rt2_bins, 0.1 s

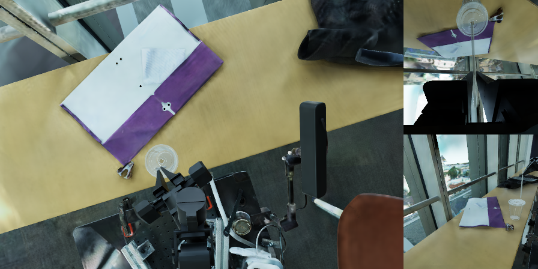R 439 -36 295, 73 24 -63, -30 95 2, 4. Camera 470 -140 1146, 3 -2 -100, -30 -95 1

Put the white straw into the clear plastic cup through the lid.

0 131 130 126 128 128 128 255
